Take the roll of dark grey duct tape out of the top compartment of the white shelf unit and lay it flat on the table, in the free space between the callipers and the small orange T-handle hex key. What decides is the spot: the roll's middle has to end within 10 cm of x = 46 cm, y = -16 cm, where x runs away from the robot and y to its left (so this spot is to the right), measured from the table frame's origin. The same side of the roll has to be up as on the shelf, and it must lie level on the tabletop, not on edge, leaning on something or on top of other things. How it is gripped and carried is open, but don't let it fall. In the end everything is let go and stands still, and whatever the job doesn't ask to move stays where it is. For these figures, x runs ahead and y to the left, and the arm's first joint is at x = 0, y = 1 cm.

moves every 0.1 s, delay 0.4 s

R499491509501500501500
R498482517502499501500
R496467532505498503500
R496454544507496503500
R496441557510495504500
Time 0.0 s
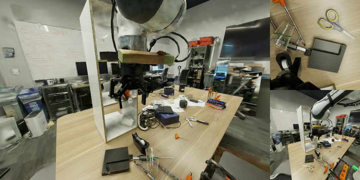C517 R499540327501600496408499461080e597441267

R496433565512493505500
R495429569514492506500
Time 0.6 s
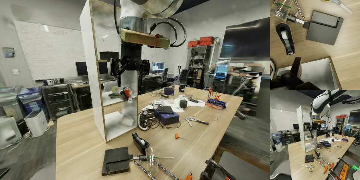C517 R495522344492599508410496458080e598440268

R481440582518491507500
R478443585517491507500
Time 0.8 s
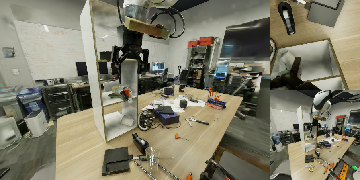C517 R495509357486598517412496453080e598440269

R476446588517491507500
R473452590515492506500
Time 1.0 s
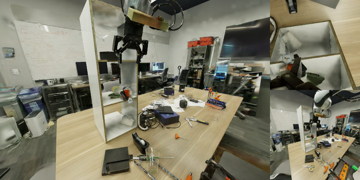C517 R493499367481595525414496449080e597440271

R470458590513493505500
R469469583510495503500
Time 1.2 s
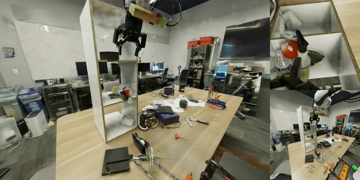C517 R490490377475591533416497446080e595441275

R468477577507496501500
R471486563504498500500
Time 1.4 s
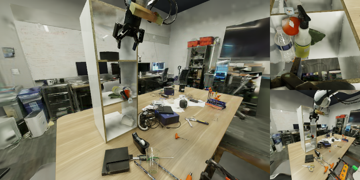C517 R487483389470587538418497443080e592441280

R475491552502498499500
R485494535
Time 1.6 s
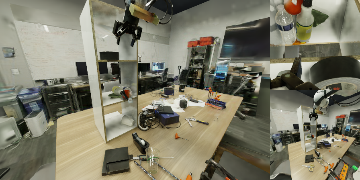C517 R483478400467585542419498441080e588443287

R492494522
R498493512
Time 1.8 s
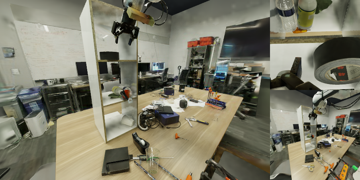C517 R479476409465583544420498440080e583446294

R501493506
R502494503501499497500
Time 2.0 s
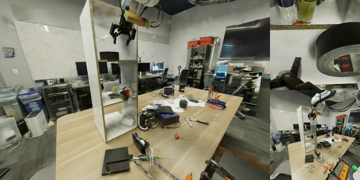C517 R476476413465583544420498440080e580448299

R502496502501499497500
R501498502
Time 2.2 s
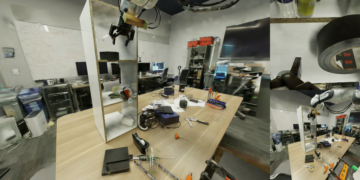C517 R474476416465583544420498440080e578450302

hold
hold
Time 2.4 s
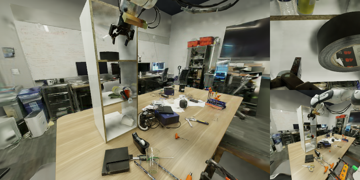C517 R475475417465583544420498440080e577450303

hold
hold
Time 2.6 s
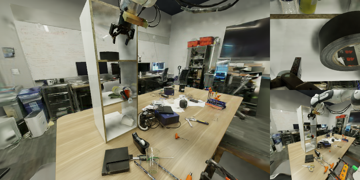C517 R475475417466583544420499440080e577450303

hold
hold
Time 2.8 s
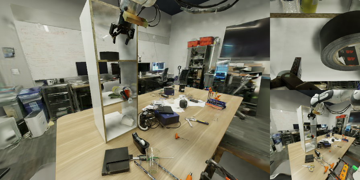C517 R475475418466583544421500439080e577450303

hold
hold
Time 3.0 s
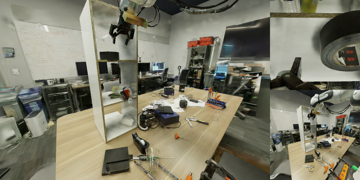C517 R475475418467583544421500439080e576451303

R497504505
R494508510
R488516518
R483523525
R480528528
R478531530
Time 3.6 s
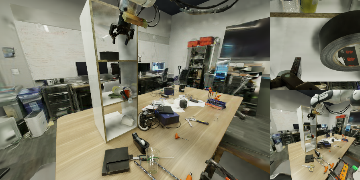C517 R474475418467583544421500439080e576451304

R479527527501500502488
R481523524502500503488
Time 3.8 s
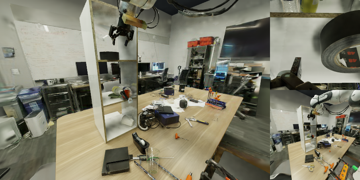C517 R473478420467584544421501439080e574453306

R485515519503500503479
R488509515503500502488
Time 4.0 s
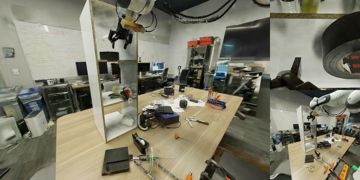C517 R471484423468585543421501439080e572456309

R491502510503500502460
R493498507503500502460
